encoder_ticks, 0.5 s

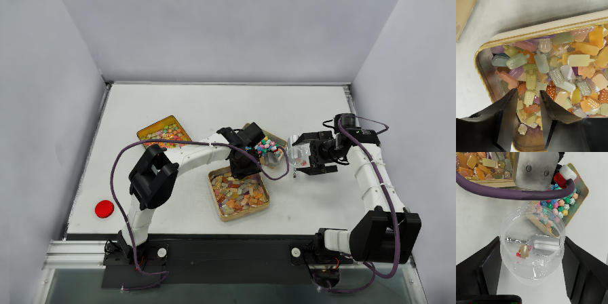R joints -4 74 64 -60 -19 78, 274 -233 173, 35 31 -88, 90 14 41, 73. L joints -52 118 95 -48 8 30, 267 -44 63, 8 -32 -94, -99 -12 -4, 25. Camera -175 10 943, 52 -1 -86, 0 -100 1
2003,2887,2773,1369,1831,2935,73,1458,3393,3126,1497,2142,2385,25

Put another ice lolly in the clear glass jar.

2003,2887,2773,1369,1831,2935,32,1458,3451,3130,1496,2140,2385,25
